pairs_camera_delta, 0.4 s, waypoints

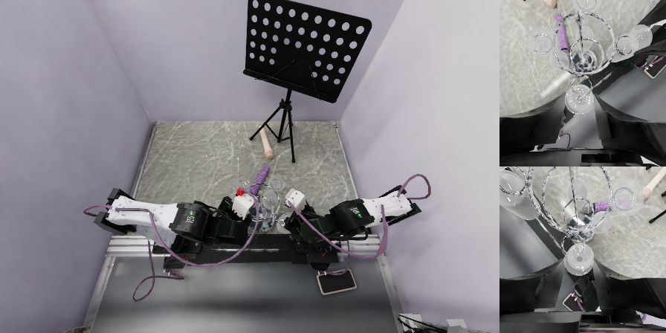R 145 189 742, -60 -9 80, 62 -68 39, 55. L -39 180 703, 45 -13 88, 77 56 -31, 55. Camera 969, 2 -53 -85

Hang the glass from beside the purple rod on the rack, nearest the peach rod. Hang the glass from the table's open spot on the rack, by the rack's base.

R: position x=-11 y=+3 z=-6 rotation rx=-2.0 ry=-2.9 rz=-2.5 grip=-41 | L: position x=+5 y=+4 z=+5 rotation rx=-1.7 ry=+1.0 rz=+2.5 grip=-41
